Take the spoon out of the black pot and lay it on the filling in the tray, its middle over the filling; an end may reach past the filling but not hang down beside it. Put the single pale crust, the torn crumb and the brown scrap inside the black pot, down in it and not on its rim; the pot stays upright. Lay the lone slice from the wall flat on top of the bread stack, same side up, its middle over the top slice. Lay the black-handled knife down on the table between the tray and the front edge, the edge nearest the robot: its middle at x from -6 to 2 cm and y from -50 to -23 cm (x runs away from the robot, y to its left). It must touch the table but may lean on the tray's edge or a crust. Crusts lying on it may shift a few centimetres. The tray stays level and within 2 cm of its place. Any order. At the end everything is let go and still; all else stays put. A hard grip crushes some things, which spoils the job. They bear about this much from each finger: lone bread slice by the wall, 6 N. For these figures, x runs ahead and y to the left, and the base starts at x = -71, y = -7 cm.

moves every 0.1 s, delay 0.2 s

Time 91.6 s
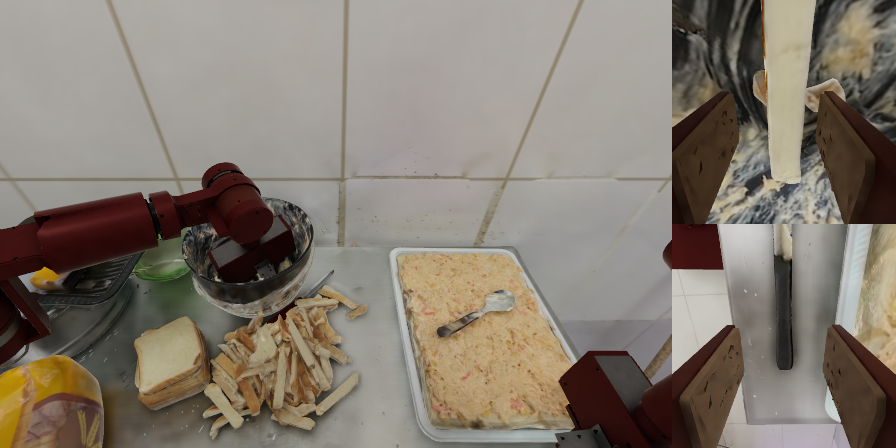C542 R578622273500600500498500600035e643521272 L467636355503598521419515443033e413558291 E500542

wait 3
L499481499
L500461499
L500452499
L500452498
L499450498
L499448497
L498447493
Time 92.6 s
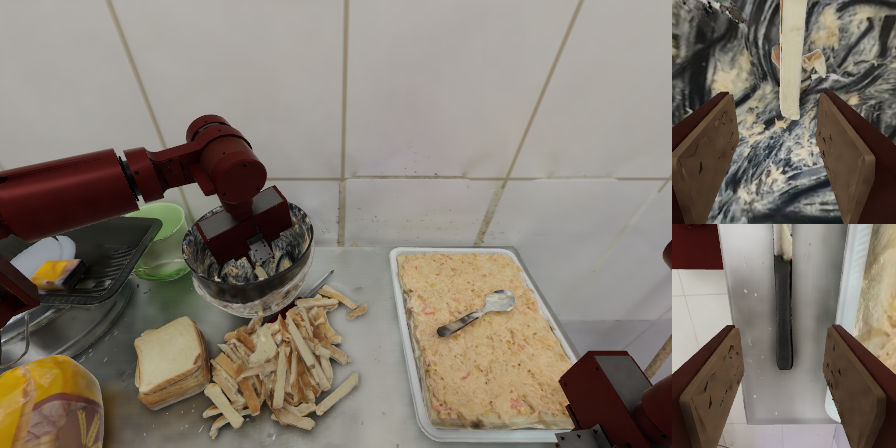C542 R578622273500600499498501600035e643521272 L466614354502598521419514443033e412547290 E500542

L496447490
L495456489
L494464489
L495476491e492480495
L495485493e493485496
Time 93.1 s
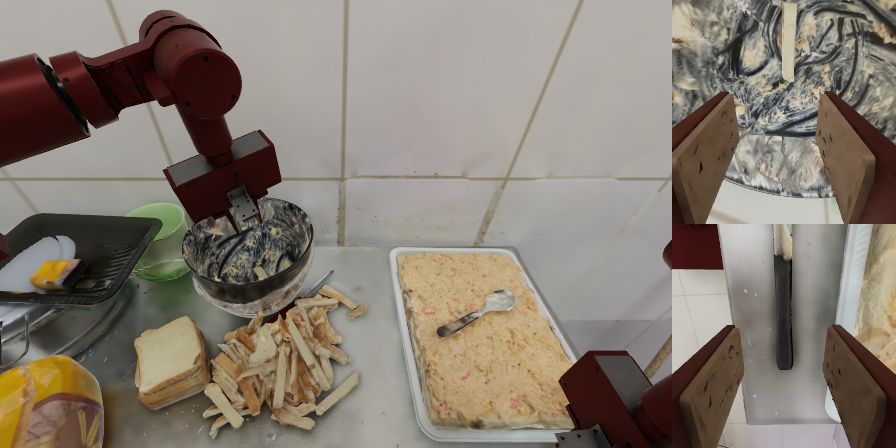C542 R578622273500600499498501600035e643521272 L464590349502598521419514444033e411534288 E500542

L497493496
L499498499
hold
hold
hold
